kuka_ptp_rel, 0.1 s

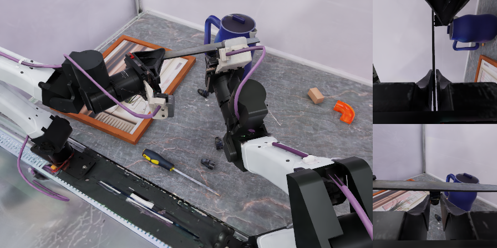R joints 45 76 33 58 1 -4, 296 -11 286, 69 67 28, 68 -73 6, 19. L joints -73 55 33 24 -49 91, 226 83 302, 91 -42 1, 1 -1 -100, 5. Camera -205 -227 716, 54 31 -78, 50 -87 0

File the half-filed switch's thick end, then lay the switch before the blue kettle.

R: PTP_REL {A1 1.26, A2 -0.04, A3 0.10, A4 -0.18, A5 -0.13, A6 0.98}
R: GRIP(0.0)
L: PTP_REL {A1 0.07, A2 -0.14, A3 -0.04, A4 -0.09, A5 0.07, A6 0.00}
L: GRIP(0.0)
